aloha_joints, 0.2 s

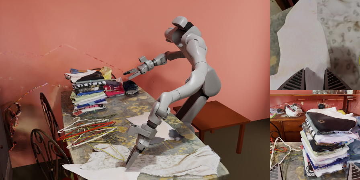R joints -128 4 8 -163 5 -17 6, 341 -262 260, 93 -1 -36, 0 -100 0, 119. L joints 23 53 17 -58 -10 39 -42, 614 579 46, 52 -1 -85, -30 -94 -17, 35. Camera 977 1687 888, -32 -88 -34, -94 34 0
[0.408, 0.917, 0.297, -1.013, -0.171, 0.672, -0.726, 0.29, -2.226, 0.066, 0.143, -2.849, 0.088, -0.290, 0.102, 0.99]

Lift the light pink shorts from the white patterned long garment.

[0.388, 0.902, 0.309, -0.980, -0.162, 0.653, -0.726, 0.30, -2.226, 0.066, 0.143, -2.849, 0.088, -0.290, 0.102, 0.98]
